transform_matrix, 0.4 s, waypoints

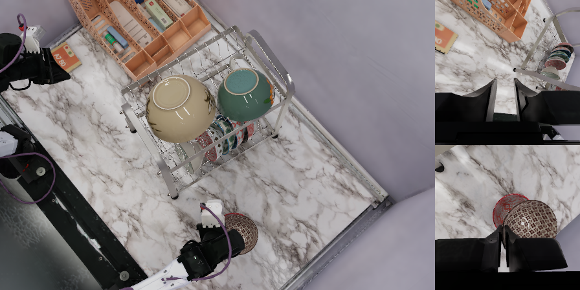R 298 -316 130, 51 34 -79, 76 -61 22, 4. L 250 324 241, 76 -5 -65, 41 -74 54, 35. Camera 222 -401 1592, 16 19 -97, 75 -66 0
right matrix: 0.405 0.758 0.511 0.298 0.712 -0.612 0.344 -0.316 0.574 0.225 -0.788 0.130; gripper: 0.004
left matrix: 0.508 0.412 0.757 0.250 0.674 -0.737 -0.050 0.324 0.537 0.535 -0.652 0.241; gripper: 0.035

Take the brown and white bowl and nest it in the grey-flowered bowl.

right matrix: 0.359 0.784 0.506 0.299 0.672 -0.594 0.443 -0.299 0.648 0.180 -0.740 0.136; gripper: 0.000
left matrix: 0.508 0.413 0.756 0.250 0.674 -0.737 -0.050 0.324 0.537 0.535 -0.652 0.241
